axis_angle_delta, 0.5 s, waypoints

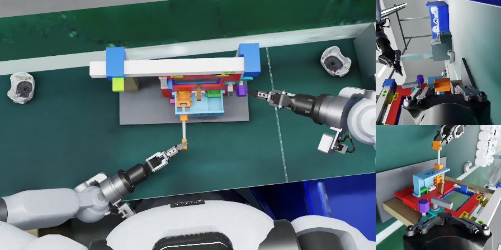R 357 -181 245, 42 73 -54, -2 60 80, 0. L 264 -7 95, 44 -90 1, 4 0 -100, 30. Camera 120 -3 1273, 17 -2 -99, -11 -99 0

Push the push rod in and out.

right position: 0.1 -0.1 0.0; rotation: 0.98 -0.06 0.16 0.8
left position: -1.7 -0.1 -0.1; rotation: -0.26 0.59 -0.76 0.8; gripper: 0.0
